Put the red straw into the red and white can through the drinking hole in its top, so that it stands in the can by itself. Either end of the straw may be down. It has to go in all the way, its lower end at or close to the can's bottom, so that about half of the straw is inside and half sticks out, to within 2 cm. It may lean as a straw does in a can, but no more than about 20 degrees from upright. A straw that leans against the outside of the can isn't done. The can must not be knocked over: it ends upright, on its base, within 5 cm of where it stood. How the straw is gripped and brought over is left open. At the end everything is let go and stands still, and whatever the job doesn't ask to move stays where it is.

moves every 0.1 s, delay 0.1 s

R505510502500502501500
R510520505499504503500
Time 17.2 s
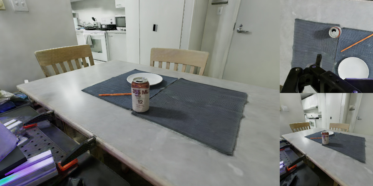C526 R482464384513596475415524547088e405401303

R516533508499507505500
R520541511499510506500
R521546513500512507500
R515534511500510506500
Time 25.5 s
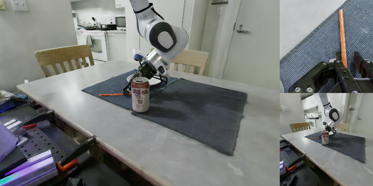C526 R479577401428570495492500600028e462442351

R499497497
R501495497
R501496498
R501497499
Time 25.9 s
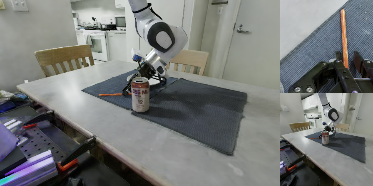C526 R479576400429570494492500600028e461441351

hold
hold
R500502500
R500502501
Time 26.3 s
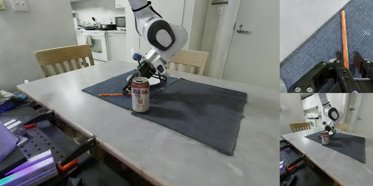C526 R479575400429571495492500600028e461441351

R501502501
R501502501
R501502501
R501502501
R501502501
R501506501
R502509501
R502509501
R502507501
R502505502500500501490
R502503503500500500490
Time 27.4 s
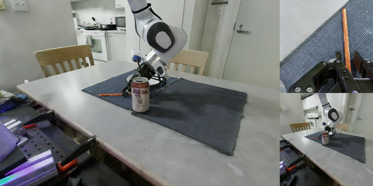C526 R478577399429571494492500600028e461441351

R502502503500500500472
R501502501500499500481
R501502500500500501483
R500502499500500501493
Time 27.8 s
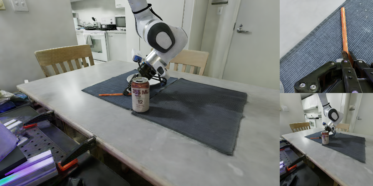C526 R479577400430571495492500600007e462442352

R500501499500500501493
R500501499500500500493
R500494499
R500487499
R500475498498501496493
R501462497497503491493
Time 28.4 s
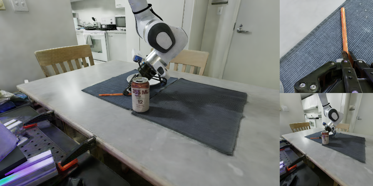C526 R479577401430571495492500600007e460440351

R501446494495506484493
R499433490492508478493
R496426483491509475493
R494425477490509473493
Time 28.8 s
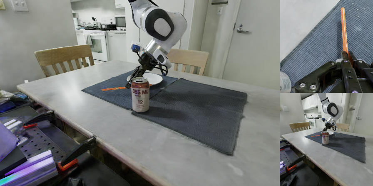C526 R483562402443582496500505600003e451428347

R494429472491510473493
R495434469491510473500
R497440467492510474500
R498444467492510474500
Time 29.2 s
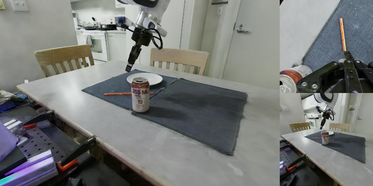C526 R485544397465593492511512599000e437414337

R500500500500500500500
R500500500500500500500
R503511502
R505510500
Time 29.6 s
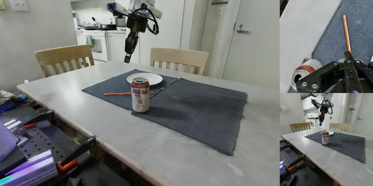C526 R485542396468594491512513598000e433410333

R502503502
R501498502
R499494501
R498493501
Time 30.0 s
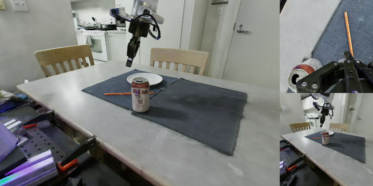C526 R486543396468594490512514598000e434411335

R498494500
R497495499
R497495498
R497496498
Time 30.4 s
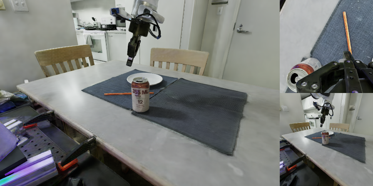C526 R486543397468594491512513598000e434411335

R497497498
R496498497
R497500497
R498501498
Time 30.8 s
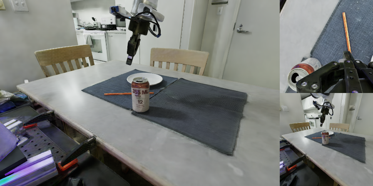C526 R486542397468594491512513598000e434411335

hold
hold
hold
hold
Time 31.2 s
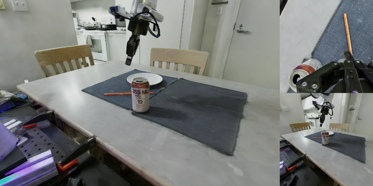C526 R485542396468594491512513598000e434411334

R501511503501499503528
R501522505502498507528
R502536507503496512528
R505549508503495516516
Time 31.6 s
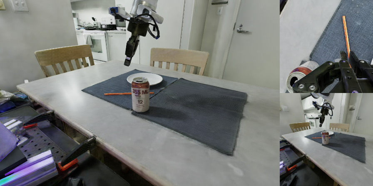C526 R483545397462592494509510599026e437414337

R509551510503495516500
R511555513504494519500
R510555515504494520500
R508545515504495517500
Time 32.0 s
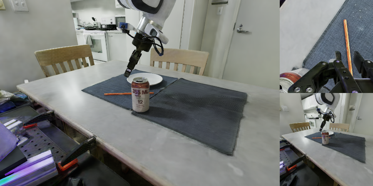C526 R484558398446584495502507600028e447423344

R508541514504495517500
R506536513504495517500
R505531513504495517500
R506524511503497512500
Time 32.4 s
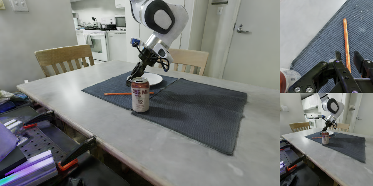C526 R484566399435576495496503600028e455432349

R506523510502499508500
R505521508501499505500
R502519507501499504500
R502518507501500504500
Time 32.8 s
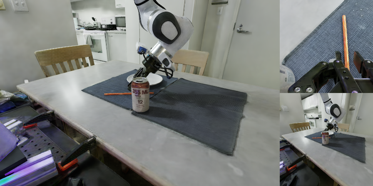C526 R485571400431573495494501600028e460439351

R502517506501500504500
R502518505501500504500
R502518504500500503500
R502518504
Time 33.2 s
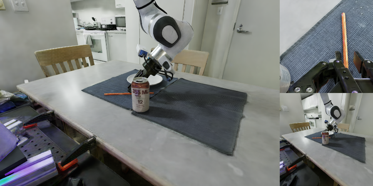C526 R485574401430572495494500600028e462442352

R502515504
R502512504
R502510503
R501509503
